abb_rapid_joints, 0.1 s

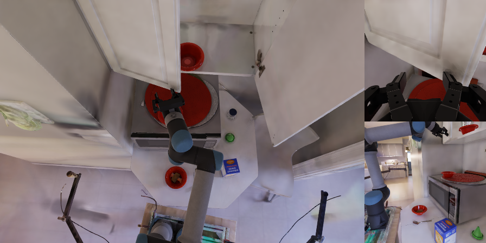R joints -183 -96 87 -148 -61 -12, 595 222 712, 83 44 -35, 47 -88 0, 60. Camera 140 55 1596, 36 7 -93, 19 -98 0
MoveAbsJ [-183.3,-95.8,87.5,-148.3,-60.6,-11.9], vmax, fine, tool0;
g_MoveTo 59.5;

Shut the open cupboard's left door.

MoveAbsJ [-184.3,-93.5,85.4,-148.3,-58.3,-13.1], vmax, fine, tool0;
g_MoveTo 60.0;
